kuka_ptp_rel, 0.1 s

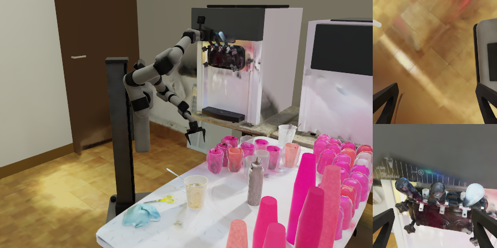R joints -109 42 -50 -100 117 21 5, 454 121 651, 58 82 0, 82 -58 0, 89. L joints -35 52 -67 -135 -4 47 -36, 380 -2 -18, 15 -45 -88, -97 8 -21, 89. Torso joints 440. Base. Camera 66 -1941 824, 12 93 -34, 99 -12 0

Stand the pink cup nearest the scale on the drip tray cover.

L: PTP_REL {A1 5.29, A2 -5.57, A3 2.20, A4 2.10, A5 0.75, A6 -2.89, A7 5.27}
